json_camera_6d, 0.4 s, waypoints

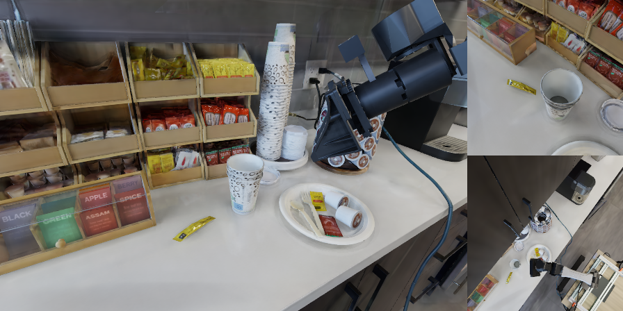R 161 -14 420, -76 37 54, 39 -42 82, 74. Camera 405, 2 -88 -47
{"arm": {"position": [0.161, -0.014, 0.420], "rotation": [-0.529, -0.831, -0.174, 0.385, -0.417, 0.823], "gripper": 0.074}}

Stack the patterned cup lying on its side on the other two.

{"done": true}
